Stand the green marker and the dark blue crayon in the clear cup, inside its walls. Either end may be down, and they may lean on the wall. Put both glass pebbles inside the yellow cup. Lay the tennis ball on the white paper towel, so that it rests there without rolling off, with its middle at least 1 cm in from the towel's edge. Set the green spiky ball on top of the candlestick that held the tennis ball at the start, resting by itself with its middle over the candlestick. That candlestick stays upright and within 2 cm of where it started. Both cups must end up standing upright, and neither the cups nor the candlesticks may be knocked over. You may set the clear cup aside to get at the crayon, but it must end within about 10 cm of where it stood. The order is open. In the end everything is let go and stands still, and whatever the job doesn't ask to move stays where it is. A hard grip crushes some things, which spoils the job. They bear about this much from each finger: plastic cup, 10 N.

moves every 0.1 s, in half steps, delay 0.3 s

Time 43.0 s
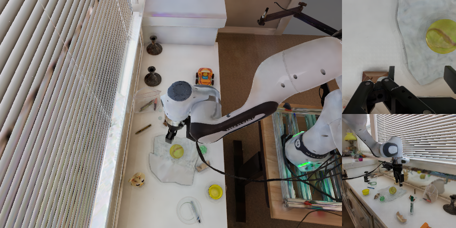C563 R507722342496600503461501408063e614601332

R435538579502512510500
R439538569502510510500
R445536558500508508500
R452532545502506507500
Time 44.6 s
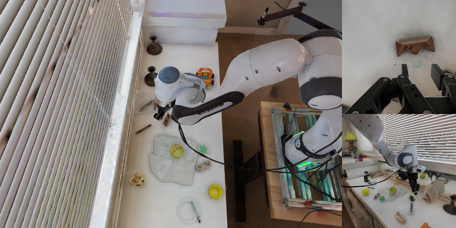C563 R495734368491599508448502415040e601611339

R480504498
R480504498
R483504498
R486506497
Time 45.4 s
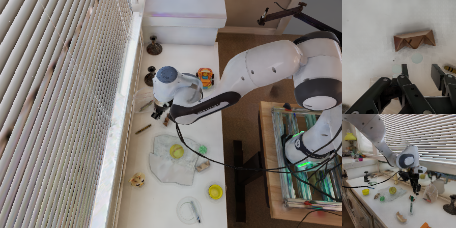C563 R492736369489599508447501415040e600613339

hold
hold
hold
hold
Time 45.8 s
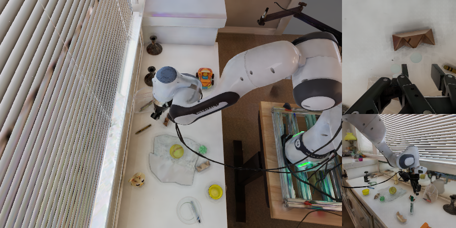C563 R492736368489599507448500415040e599614339

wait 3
R503522500
R503546500501502501500
R503556500
R504558498
R503546500
R503530500
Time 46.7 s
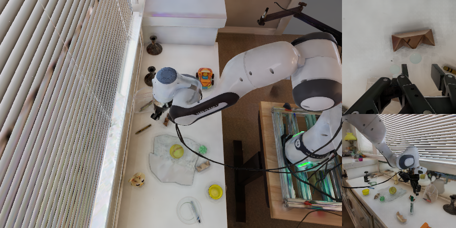C563 R491738368488599507448500415040e598614339

R501516501
R501510501
R501506501
R501506501
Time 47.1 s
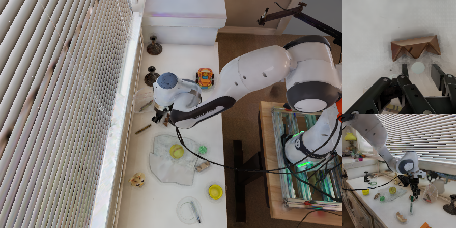C563 R492744368488599507448500414040e597617340

R501508501500502500460
R501508501500502500460
R501508501500502500463
R501506501500502500473
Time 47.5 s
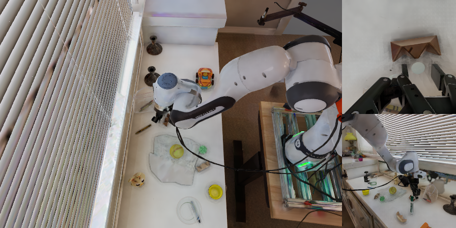C563 R492744368488599507448500414031e596617340

R500504500500502500484
R504508498499502499494
R504508498
R504506498
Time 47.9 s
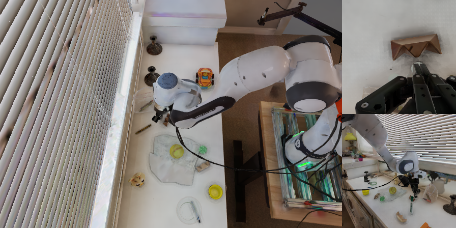C563 R491744368488599508448500415000e596617340

R504506498
R504506498
R504506498
R504506498
R504506498
R504462498
R504416498
R504418498
R500420500
R497436500
R499454499
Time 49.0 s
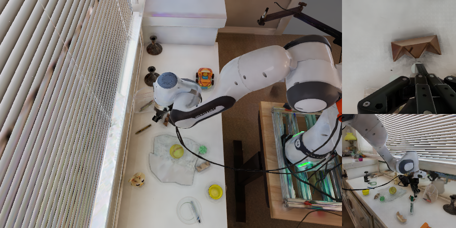C563 R492741368489599507447500415000e597616339

R499464499
R499466499
R499466499
R499472499
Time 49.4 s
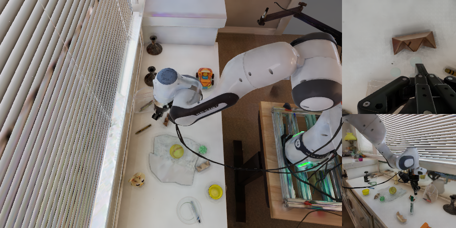C563 R492738368489599507447500415000e599614339

R500482500
R501496499
R501504499
R503508500
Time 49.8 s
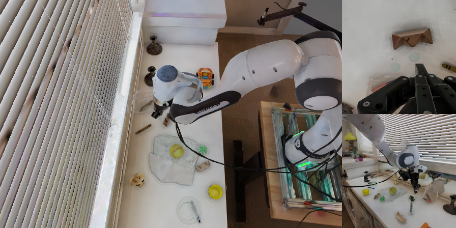C563 R492733368488599507447500415000e601612339

R501508501
R499506501
R497504503
R496502502
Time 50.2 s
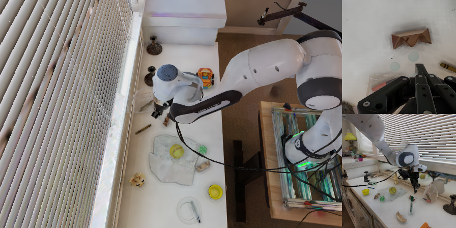C563 R492733368489599507447500415000e601612339

R496502502
R496502502
R494502503
R496522504493500487538
R497536506487500476538
R494538506485500475535
R483538506488500483525
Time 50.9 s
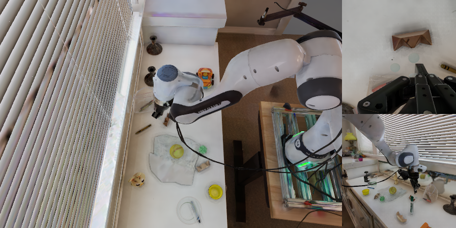C563 R493733368489599507447500415003e600613339

R480538503491502492515
R484534499494502497505
R487526496
R487520499
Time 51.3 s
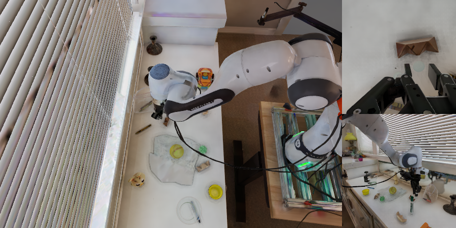C563 R494740369499600502448501415038e597617341

R484518499
R483518500
R483518500
R484516502
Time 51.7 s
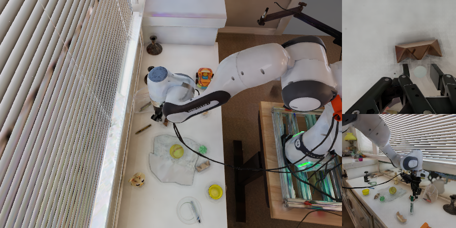C563 R494743368501600502448502415037e595619342

R484512502
R484506502
R484504502
R483502500
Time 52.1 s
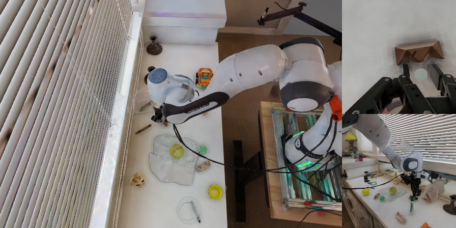C563 R494745368501600501448502415037e594620342

R486502500
R492502500
R496502502
R500502500
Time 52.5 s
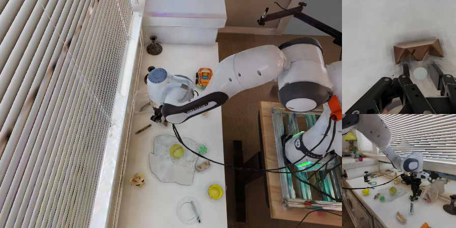C563 R493745368500600501447500415037e594621342

hold
hold
hold
hold
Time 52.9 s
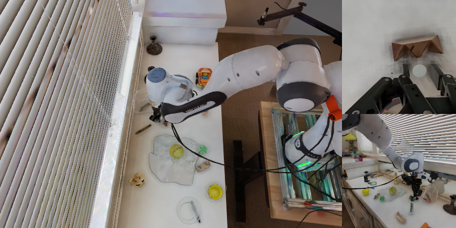C563 R492745369499600500447500415037e593622342

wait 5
R503496500
R503496500
R503496500500500497462
R503496500500500497462
R503496500500500497466
R500496500500500500476
R500496500500500500480
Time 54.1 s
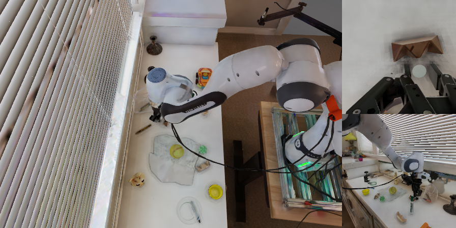C563 R492745368500600500447500415021e593622342

R500498500500500500480
R500498500500500500480
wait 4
R501454499
R501410499
R501414499
R503434500
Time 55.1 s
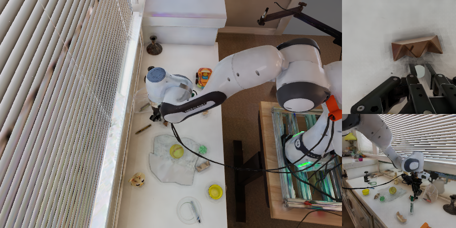C563 R492745368500600500447500415019e594621342

R506470500
R506500500
R506512500
R506514500
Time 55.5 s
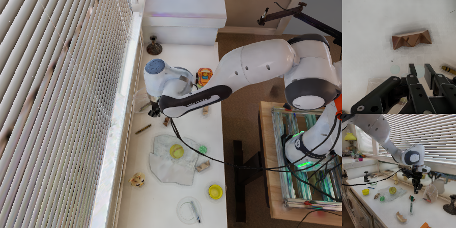C563 R491732368500600500447499415019e597617342

R504512501
R501510501
R497506503
R494502503
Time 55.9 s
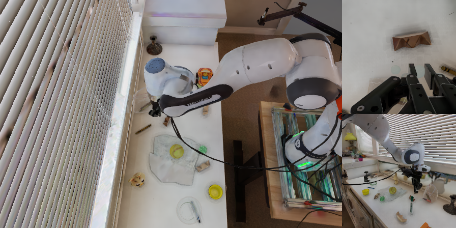C563 R492733368501600499447500415019e597616342

R494500503
R494500503
hold
hold
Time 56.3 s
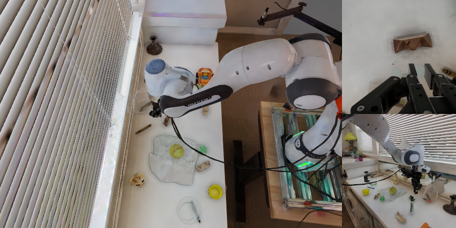C563 R492734368500600499447500415019e597617342

hold
hold
hold
R521472470
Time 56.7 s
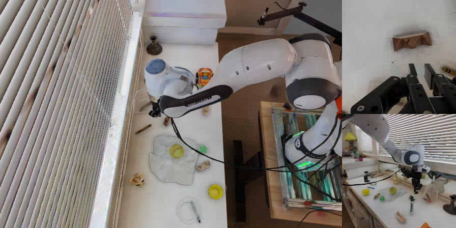C563 R492733367500600500447500415019e598615340

R540446441501502499490
R558440419501504499490
R569438408501506499490
R577444408501508499490
R580454413501508499490
R582462417503508500490
R579466420503508500490
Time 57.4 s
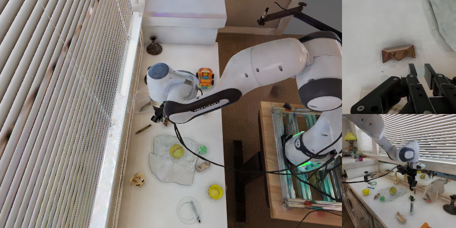C563 R498727355500600499447499415019e604609336

R579466420503508500490
R577466419503508500490
R575464419504508501490
R575464419504508501490
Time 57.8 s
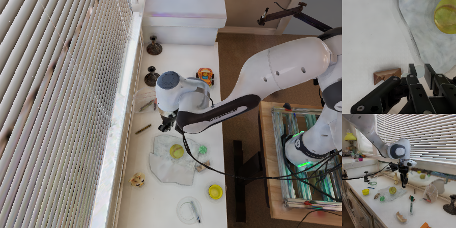C563 R506724344501600499445499416019e611603333

R573464421504508501490
R575464422504508501490
R573468423503508503490
R573472423503508503490
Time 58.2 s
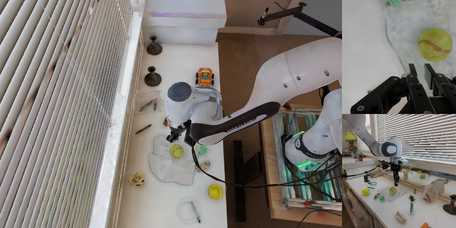C563 R514721331501600499443500418019e619598329

R570476423503508503490
R570482423504508501490
R570488423504508501490
R570492423504508501490
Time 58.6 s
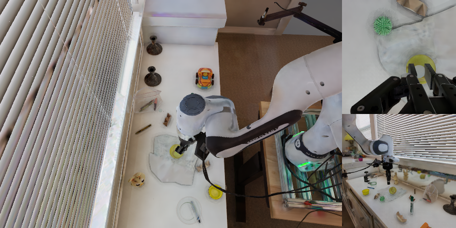C563 R523718319501600498442499419019e626594327

R569502425503508503490
R565508426503508503490
R563512428503510503490
R562520429503510503490
